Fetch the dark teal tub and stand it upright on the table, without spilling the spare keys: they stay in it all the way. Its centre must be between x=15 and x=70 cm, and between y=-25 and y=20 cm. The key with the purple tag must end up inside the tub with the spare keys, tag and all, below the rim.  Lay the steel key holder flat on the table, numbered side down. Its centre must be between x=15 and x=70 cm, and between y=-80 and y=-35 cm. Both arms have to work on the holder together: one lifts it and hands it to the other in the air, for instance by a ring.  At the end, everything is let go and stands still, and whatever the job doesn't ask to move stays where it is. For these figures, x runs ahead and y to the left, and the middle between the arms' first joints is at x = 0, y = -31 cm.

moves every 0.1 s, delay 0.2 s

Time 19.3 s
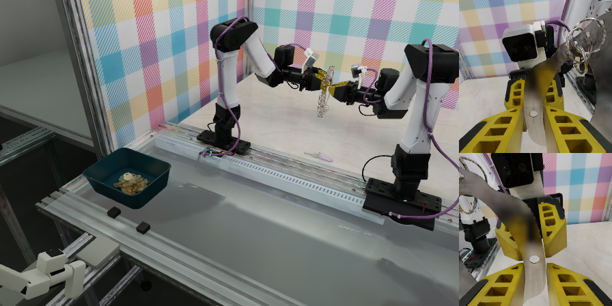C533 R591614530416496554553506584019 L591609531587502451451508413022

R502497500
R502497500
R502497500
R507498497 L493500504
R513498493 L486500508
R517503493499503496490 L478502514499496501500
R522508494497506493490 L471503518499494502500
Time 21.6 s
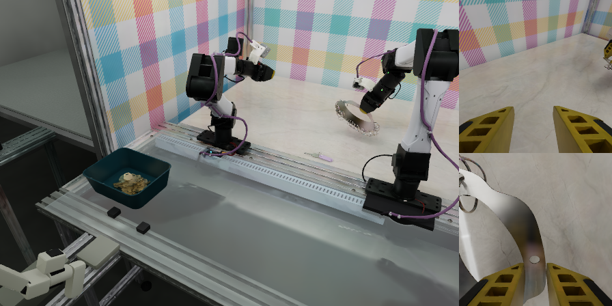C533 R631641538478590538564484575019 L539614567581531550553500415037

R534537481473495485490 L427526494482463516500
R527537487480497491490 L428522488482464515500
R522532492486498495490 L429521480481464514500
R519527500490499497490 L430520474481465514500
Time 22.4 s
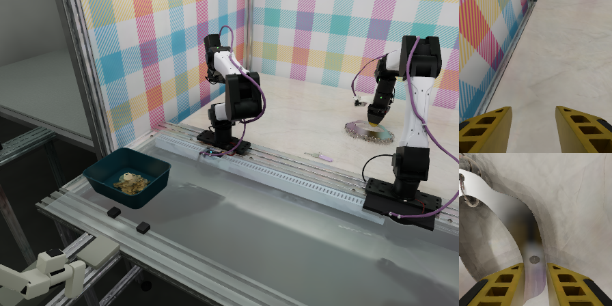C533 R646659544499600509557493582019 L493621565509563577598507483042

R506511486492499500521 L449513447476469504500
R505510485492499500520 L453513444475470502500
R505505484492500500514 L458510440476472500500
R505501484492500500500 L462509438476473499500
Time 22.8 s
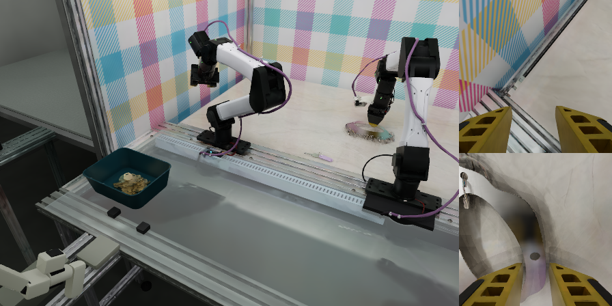C533 R647660546499599510556493582031 L472622553474576560596516522042

R505488484492500500500 L467507434477475496500
R505477483491500500500 L471507434478477494500
R489473470490499499500 L475506432480478492500
R473473456489499499500 L479506433481480490500
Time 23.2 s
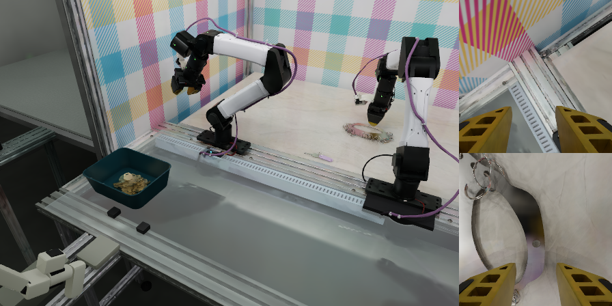C533 R647657547499599511556492582038 L456622534458586529583524551042

R452477436487498499500 L483506433484483489500
R434477427488498498500 L486506433485484488500
R428483422490498498505 L489508434488486488500
R430490421491500497505 L489510437489488488500
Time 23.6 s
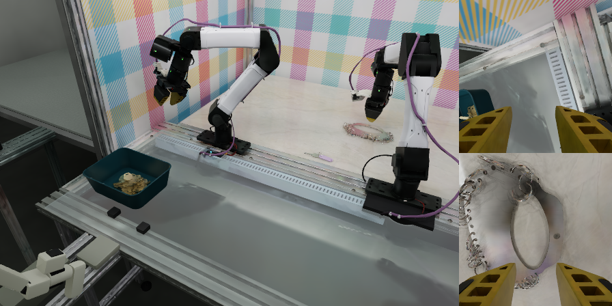C533 R638650540499600507554494584038 L446623512461592502568527568042

R436498420493501497500 L490510439491490490500
R439501423495502497500 L490510442492492490500
R442504426497502498500 L492511448494494491500
R444505431500502499500 L494511453495495492500
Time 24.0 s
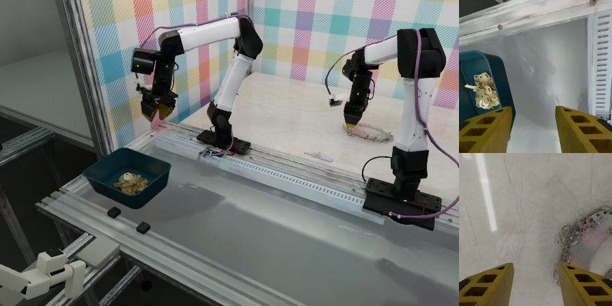C533 R612646518499600502546499589043 L441627492476596487558525577042

R453506439500503499500 L498510462497496493500
R461506446500504500500 L500509469498497494500
R482505466500506499500 L502505482499499496500
R498504481499507498500 L504503492499501497500
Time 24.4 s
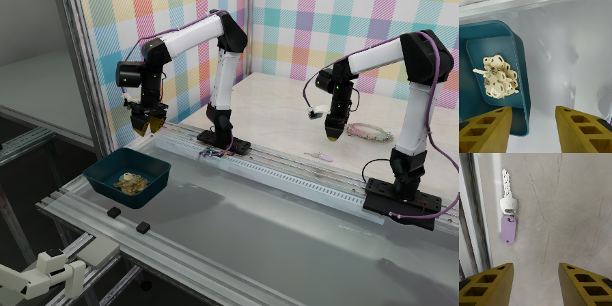C533 R590647497498600503539498592043 L437631477485597481553524581042

R508503490499507498500 L506501499
R511503492498505497500 L506501500
R512503491498504497500 L507501501501501497500
R512503490498503497500 L507501502502501497500
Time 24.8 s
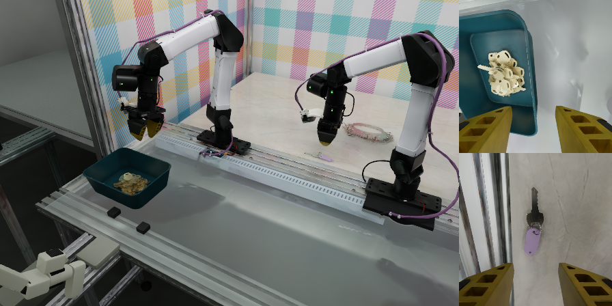C533 R585647493496600505541497591043 L437632474486597479553526581042

R510502492498502497500 L506501502
R507501495498501498500 L506501502
R506501496 L505501502
R505501496 L505502503
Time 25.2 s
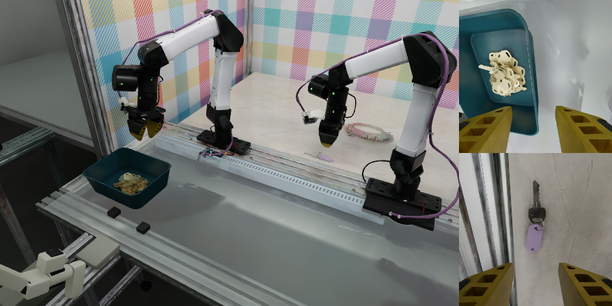C533 R586648491497600505544497590043 L437632473486597479554526580042

R504501496 L504502502
R503500497 L503502502
R502500498 L502501501
hold
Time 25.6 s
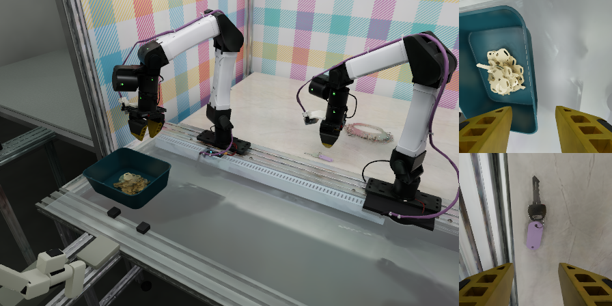C533 R587648491498600503544498590043 L438632473487597479554525580042

hold
hold
hold
hold
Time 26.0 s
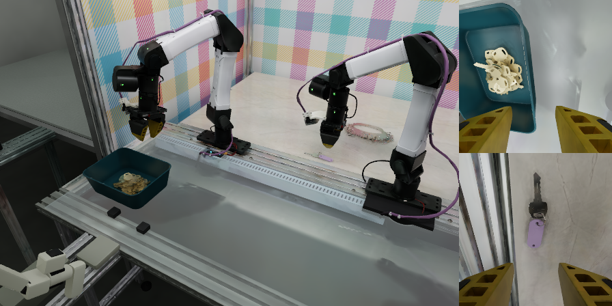C533 R587648490499600503544498590043 L438632473488597480554524580042

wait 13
R499505501500502500500 L499504498500499501500
R498511501500504500500 L499509496500498501500
R496523502500508500500 L497519492500495501500
R492533504501512501500 L496528490500493500500
R490536506501513501500 L496536489500493500500
R488534507501512501500 L497538489499493501500
R488523509502509502500 L497528491498495502500
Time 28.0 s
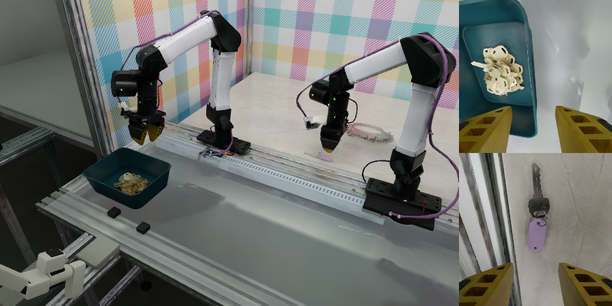C533 R588654489500600501549499587043 L438636471490597480552522582042

R489516508503506502500 L496524492498496503500
R491513506502503502500 L495521493498497503500
R493512504 L498523494498497502500
R494512503 L499522496
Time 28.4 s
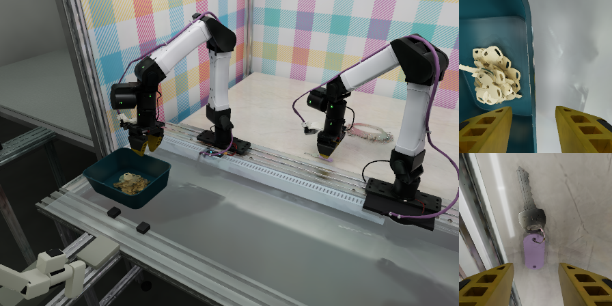C533 R587659490499600503556498583043 L437643469490597480550522584042

R494512502 L499519497
R495512501 L499517497
R495512501 L501517497
R495512501 L502516498
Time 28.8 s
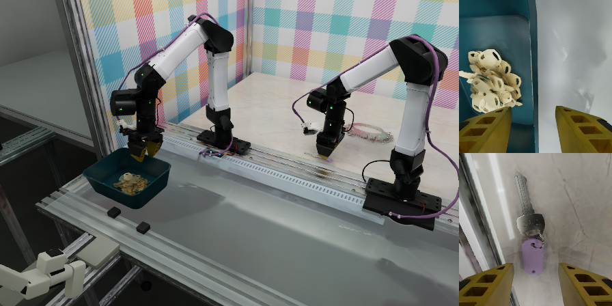C533 R587660491499600504556498583043 L436648468489597479549523584042

R495512501 L502516498
R495512501 L502516499
R495510501 L503514499
R495510501 L504512500
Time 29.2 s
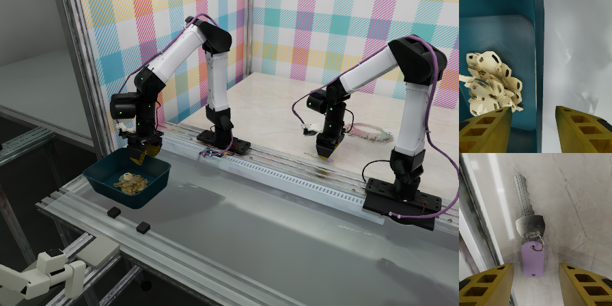C533 R587661491499600504556498583043 L435650467489597479548524584042

R495509501 L504509501
R495509501 L504509501
R496507500500501500460 L504509502500499499460
R496504500500500500460 L504507501500499499460
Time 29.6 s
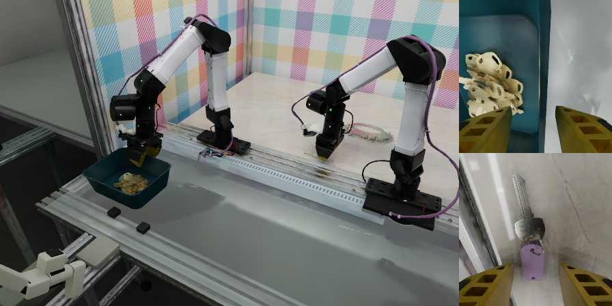C533 R587662491499600503557498582043 L435651466489597479548524584042

R497503499500500500478 L502504500500499500480
R498503499499500500480 L501503499
R498503499499500500480 L501503499
R498503498499500500480 L501503499
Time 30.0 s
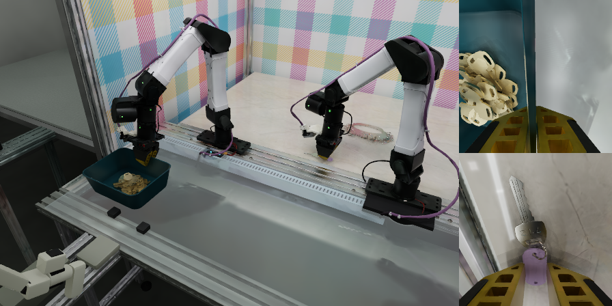C533 R586663491499600504558497582020 L436653467489597479548523585002

R498503499 L501503499
R498503499 L501503499
R498503498 L501503499
R498503498 L501502499
R499503498 L501503499
R499503499 L501503499
R499503498 L501503499
R498503498 L501503499
R498503498 L501503499
R499503499 L501503499
R498503499 L501503499
R498503498 L501503499
R499503498 L501502499
R499500499 L501499499
R498498499 L501494499
R498488499 L502488498499501500498
R498479499 L503481497499503500498
R498463501 L505474498499507500498
R499448503501501501490 L507466498499510500498
R502437510503506504490 L510459504499515501498
R509433513505510505490 L511452510498519503498
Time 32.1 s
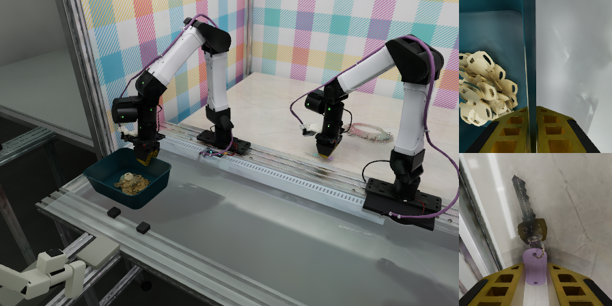C533 R586660491500600503558498582019 L437653467490598481550521584002

R517437519506516506490 L512448518496523505498
R523441524506521507490 L512447523495525507498
R522447525507522508490 L517451531496528507498
R519451524507521509490 L523458539497530505498
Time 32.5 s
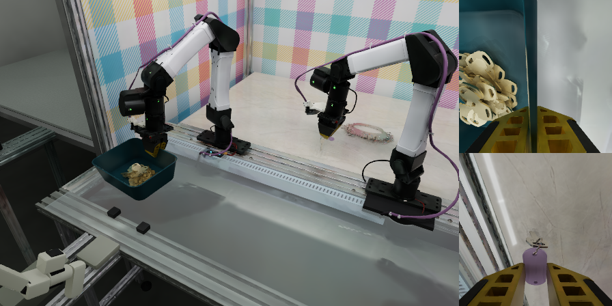C533 R587643498495599510566496575019 L444645471491598485562518577002

R513460517506517508490 L526465549499534503498
R510466512505513507490 L527467554499536503498
R505474506504507505490 L527469556500538503498
R502479502503504504490 L527471557500539504498
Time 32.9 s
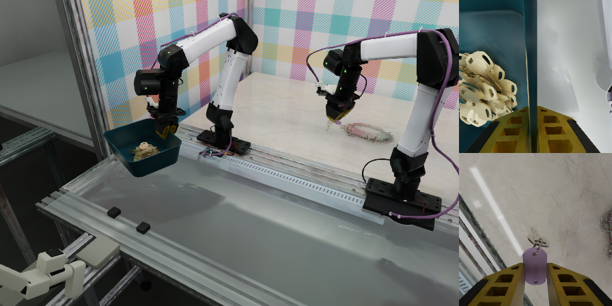C533 R593633506493598517580495559019 L452635482485598486579520558002

R500480501503502504490 L527474557500540504498
R500481501503502504490 L528477557501541503498
R499480502503501504490 L526479555502542503498
R499480502504501504490 L525480553502542503498
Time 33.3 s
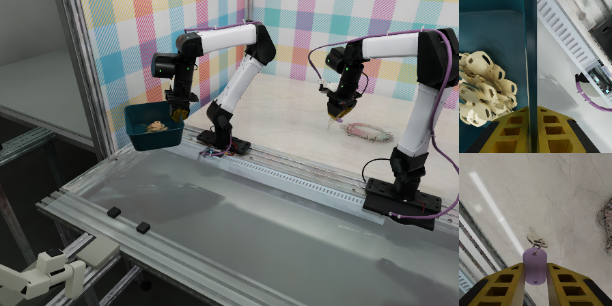C533 R594632506493598518583496556019 L460629498480598492595521524002

R499483502503501504490 L521480551503542504498
R500490500502500503490 L518479549503541505498
R500497499 L517479546504539506498
L516478544505537506498
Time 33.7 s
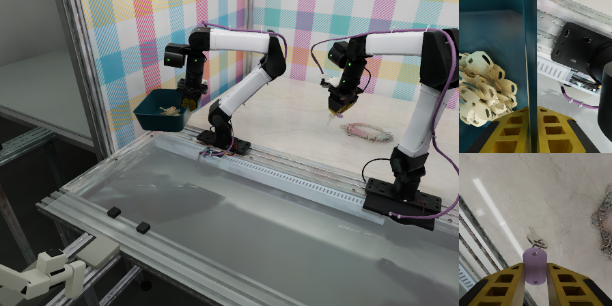C533 R594627507490597521583496555019 L468627514483598502596517479002

L518477541506535507498
L520478538507533508498
L525480535507533507498
L527482532508533507498
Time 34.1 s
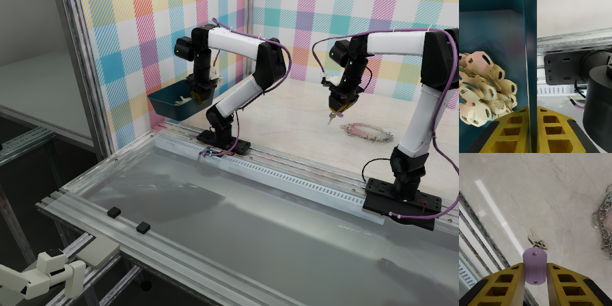C533 R594627506489597521584498555019 L475627528488599509576515437002

L530484528508532506498
L532486526509532505498
L534489524510532503498
L536493523510532502498
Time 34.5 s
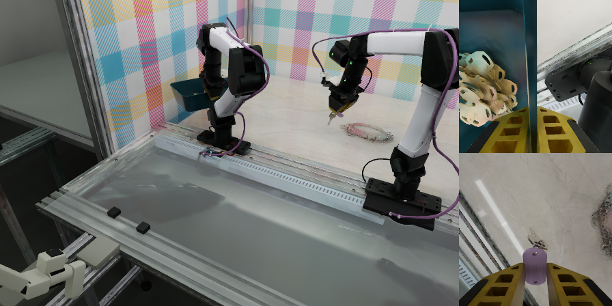C533 R594627506489597521584498555019 L486627537493599513542515410002

L539497522510532501498
L543500521511533500498
L546503518511532499498
L549504518511531498498
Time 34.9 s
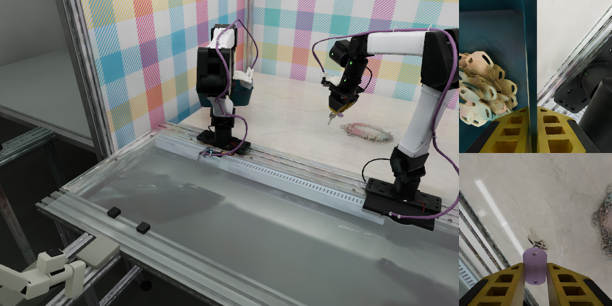C533 R594627506489597521584498555019 L499628540499599515501515401002

R501502499 L551506515511529496498
L552507513511528495498
L553509510511526493498
L554510508510525493498
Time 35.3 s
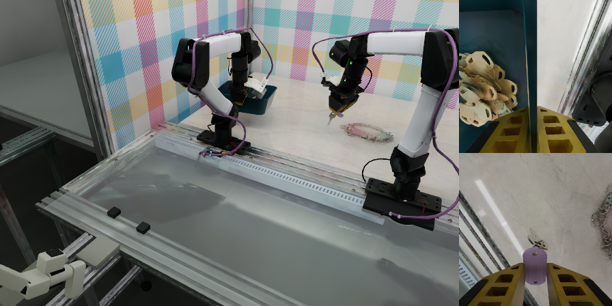C533 R594627506489597521583498555019 L513634539504599513463513408002

L553511507510523491498
L552512506510521491498
L548513505510518490498
L545512504509516490498
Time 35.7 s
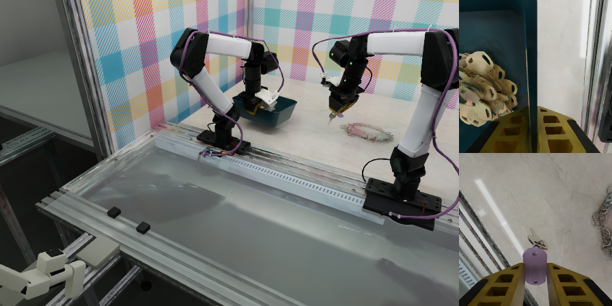C533 R594627506489597520583498555019 L525643537506599510438511422002

L540510506509512489498
L536507507508510489498
L529505509508507490498
L522506508506505492498
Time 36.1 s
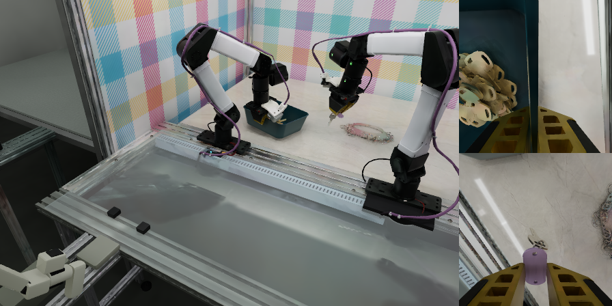C533 R594627506489597520583498555019 L533651535509599510427514433002

L515502506505504494498
L511500504503504495498
L511500504503504495498
L511500504503504495498
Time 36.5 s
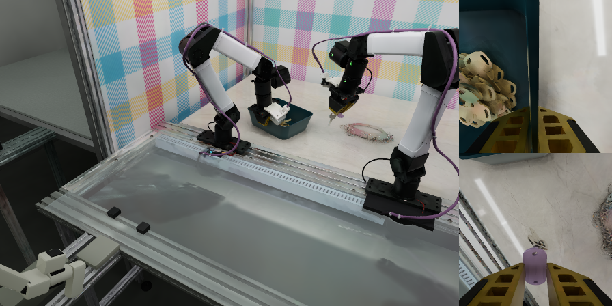C533 R594627506489597520583498555019 L536653536513598513426519435002

L511500504503504495498
L511500504503503495498
L511500504503503495498
L511500504503503495498
L511500504503503495498
L511500504503503495498
L511500504503503495498
L511500504503503495498
L511500504503503495498
L505500502502502498498
L500500500500500500498
L500500500500500500526
L501500500500500500526
L500500499500501500518
L500498499
L499498499
L500498499
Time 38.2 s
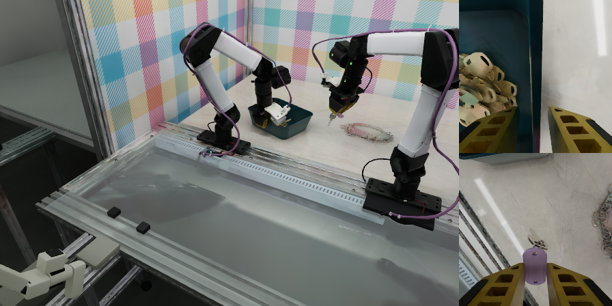C533 R594627506489597520583498555019 L537654536513598513426519435027

L499494498
L498490498
R495499505 L496477497
R491499509502500501490 L494464495
R479499519504500502490 L493451493
R469498529505500504490 L490447491
R455498541508500505490 L476454497499491503500
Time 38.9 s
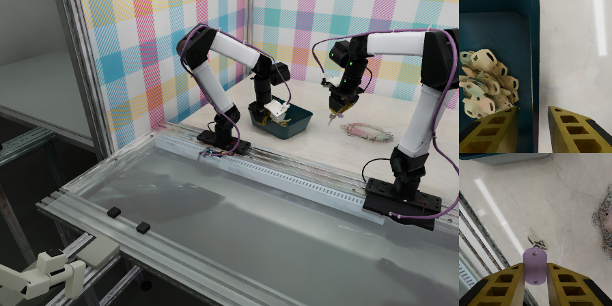C533 R594627506489597521583497555019 L537649536515598514427521435027

R446497548509500507490 L463462505497482504500
R442497551511500508490 L450472517497470505500
R441496553511501508490 L443477524497462505500
R444500552510501507490 L441483526497459504500
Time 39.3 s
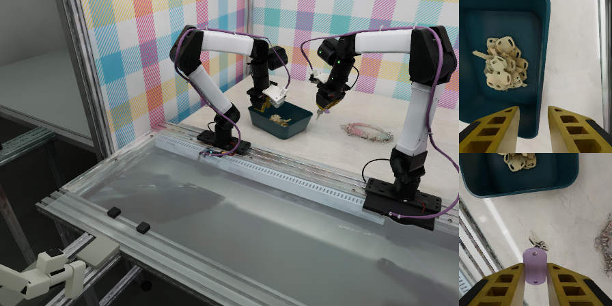C533 R583627516485595526582498557019 L532636537515597516434522428027

R447503551509501507490 L441486527498457503500
R454511546507502505490 L444489526499459502500
R460517543505502503490 L448491526500461501500
R466524536503502501490 L457492523501468500500
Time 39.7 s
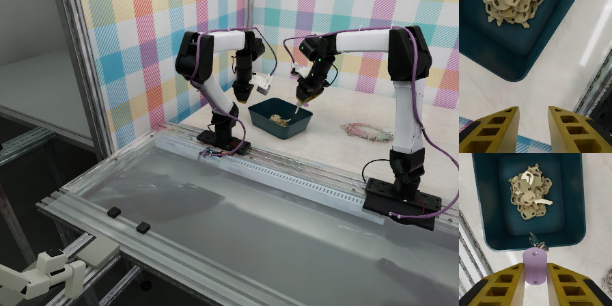C533 R568628530478592533581498558019 L513633548503598518478519404027

R472529531501502500490 L464493521502474500500
R479532523500502498490 L481492516503486499500
R482533519499501498490 L492491513504495499500
R485533515499501498490 L500489510505500499500
